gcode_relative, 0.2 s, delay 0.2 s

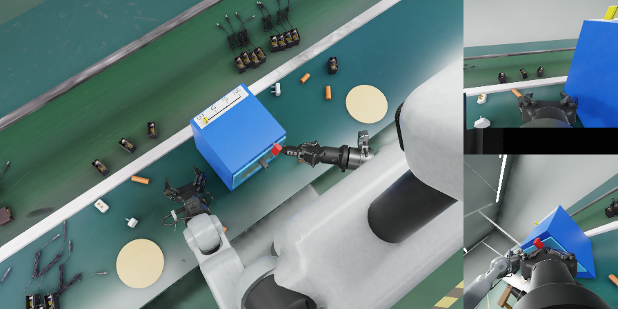R 264 -56 223, 70 69 -18, 41 -59 -70, 0. L 405 204 85, 79 -14 -60, -18 -98 0, 89. Camera 89 247 1242, 22 -18 -96, -58 -81 1

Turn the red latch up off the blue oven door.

T1 G91 G1 X-0.6 Y10.1 Z-2.3
